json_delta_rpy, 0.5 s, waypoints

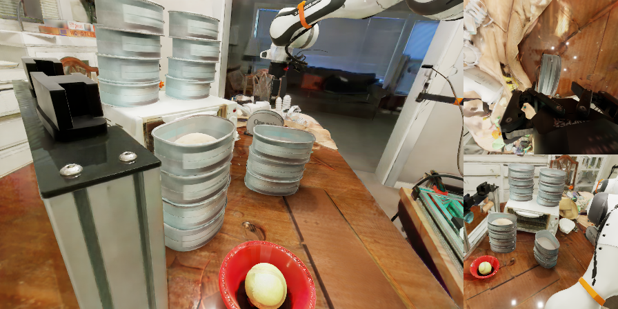R 624 -429 157, 0 1 -100, -24 97 1, 88. Camera 443 549 363, 29 -85 -44, -92 -37 10

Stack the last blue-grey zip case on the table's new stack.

{"arm": {"position": {"x": 15.5, "y": 0.6, "z": -42.7}, "rotation": {"roll": -0.3, "pitch": 0.2, "yaw": -3.8}}}
